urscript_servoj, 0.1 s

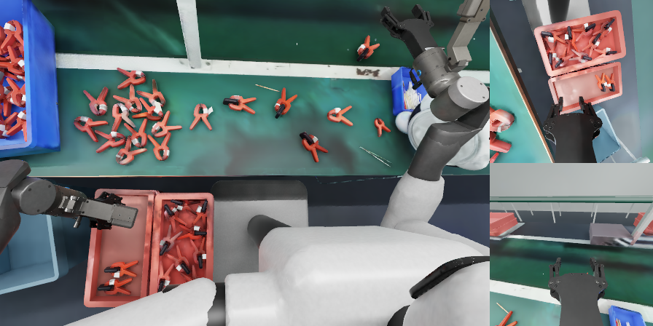R joints 12 9 3 -116 7 52 9, 570 -232 226, 95 14 -27, 14 -99 0, 72. L joints -23 115 74 -108 -8 -27 -49, 104 465 12, -20 -24 -95, -95 26 14, 40. Camera 150 195 718, 13 -10 -99, -2 -99 10
servoj([0.2014, 0.1485, 0.0457, -2.0162, 0.1181, 0.9034, 0.1655]) # right
rq_move(0) # right
servoj([-0.4037, 2.0013, 1.2920, -1.8836, -0.1364, -0.4669, -0.8637]) # left
rq_move(113) # left

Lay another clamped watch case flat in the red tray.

servoj([-0.4296, 2.0047, 1.2434, -1.8936, -0.2044, -0.5045, -0.8997]) # left
rq_move(112) # left
